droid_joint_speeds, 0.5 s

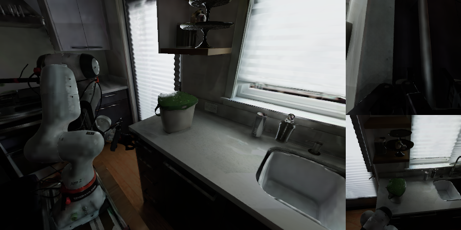R joints 56 21 -2 -148 -81 110 60, 377 148 -76, 70 -62 -36, -47 -2 -88, 36. Camera 5 -587 541, 61 66 -44, 73 -68 -1

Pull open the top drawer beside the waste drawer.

[0.00, 0.00, 0.01, 0.00, 0.00, -0.01, 0.01, 0.99]
